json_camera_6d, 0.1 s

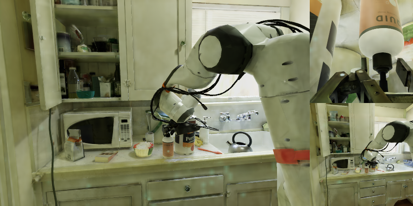R 81 187 963, -30 68 67, -88 8 -47, 47. Camera 431, -1 -99 -10
{"arm": {"position": [0.081, 0.187, 0.963], "rotation": [0.374, 0.726, -0.577, -0.878, 0.077, -0.473], "gripper": 0.047}}

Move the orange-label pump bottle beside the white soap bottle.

{"arm": {"position": [0.081, 0.188, 0.963], "rotation": [0.370, 0.725, -0.581, -0.877, 0.066, -0.476], "gripper": 0.046}}
